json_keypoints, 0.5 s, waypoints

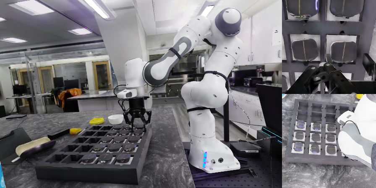R 304 4 74, -1 2 -100, -100 5 1, 56. Camera 197 733 349, 11 -99 -13, -99 -10 -8
{"arm": {"points": [305.1, 1.4, 193.9, 342.2, 1.7, 73.7, 266.6, 5.7, 74.2]}}

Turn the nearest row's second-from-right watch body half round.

{"arm": {"points": [308.7, -3.0, 188.1, 347.2, -5.0, 68.2, 271.0, -1.4, 67.9]}}
